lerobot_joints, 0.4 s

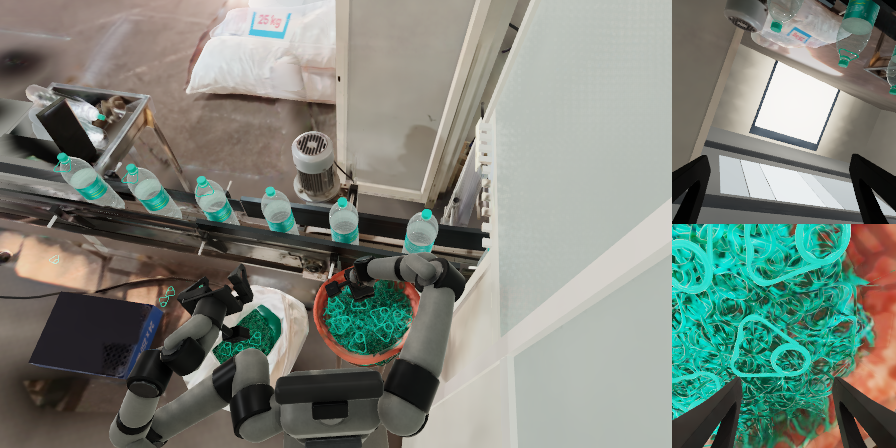R joints -93 23 -116 -90 37 22 -35, 381 -109 76, -1 0 -100, 96 28 -1, 58. L joints 21 70 125 -141 35 -40 -92, 246 212 538, 92 -6 -38, -9 93 -36, 89. Camera -118 -10 1273, 54 -3 -84, -7 -100 -1
{"right_j1.pos": -93.3, "right_j2.pos": 23.0, "right_j3.pos": -115.7, "right_j4.pos": -90.0, "right_j5.pos": 36.7, "right_j6.pos": 22.3, "right_j7.pos": -35.4, "right_grip.pos": 65, "left_j1.pos": 20.9, "left_j2.pos": 70.4, "left_j3.pos": 125.3, "left_j4.pos": -141.4, "left_j5.pos": 35.2, "left_j6.pos": -39.7, "left_j7.pos": -92.1, "left_grip.pos": 99}

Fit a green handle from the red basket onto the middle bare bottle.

{"right_j1.pos": -90.5, "right_j2.pos": 23.5, "right_j3.pos": -114.0, "right_j4.pos": -89.8, "right_j5.pos": 34.3, "right_j6.pos": 24.2, "right_j7.pos": -35.2, "right_grip.pos": 64, "left_j1.pos": 20.9, "left_j2.pos": 70.4, "left_j3.pos": 125.3, "left_j4.pos": -141.4, "left_j5.pos": 35.2, "left_j6.pos": -39.7, "left_j7.pos": -92.1, "left_grip.pos": 99}
